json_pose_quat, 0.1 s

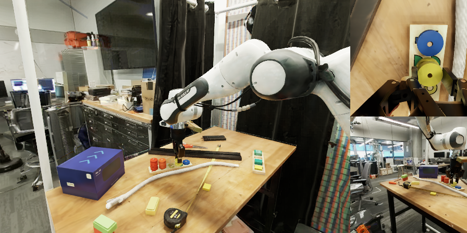R 694 -69 44, -1 0 -100, -88 47 1, 35. Camera 125 469 470, 71 -66 -25, -68 -73 -3
{"arm": {"position": [0.694, -0.069, 0.044], "rotation": [0.001, 0.517, -0.856, -0.004], "gripper": 0.035}}

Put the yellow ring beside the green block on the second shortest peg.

{"arm": {"position": [0.694, -0.069, 0.042], "rotation": [0.000, 0.517, -0.856, -0.003], "gripper": 0.021}}
